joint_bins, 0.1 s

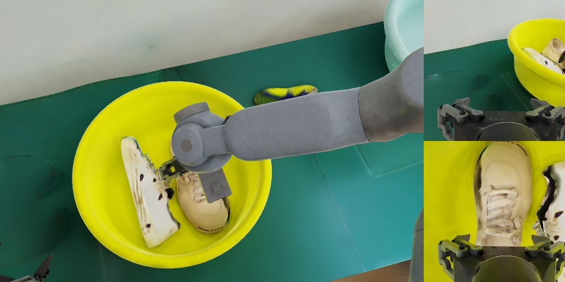R joints -142 -72 86 100 -28 14 -48, 464 2 51, 27 8 -96, -31 95 -1, 103. L joints 110 -81 -72 -136 -15 34 45, 292 319 127, 77 -24 -59, -27 -96 4, 103. Camera 106 -12 943, 42 -3 -91, -8 -100 0

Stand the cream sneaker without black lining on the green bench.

128 128 128 127 129 129 128 156 128 128 128 128 128 128 128 255
